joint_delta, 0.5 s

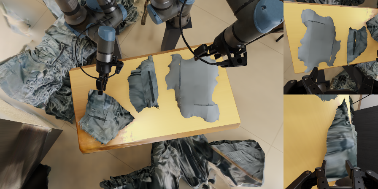R joints -51 -83 -157 2 49 -45, 456 -259 696, 74 -24 -63, 61 -19 77, 49. L joints -67 -78 -92 -105 80 21, 418 211 942, 0 -21 -98, 4 -98 21, 87. Camera 666 -75 1666, -17 2 -98, 11 99 0

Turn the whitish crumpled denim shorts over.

R430690681001656561512
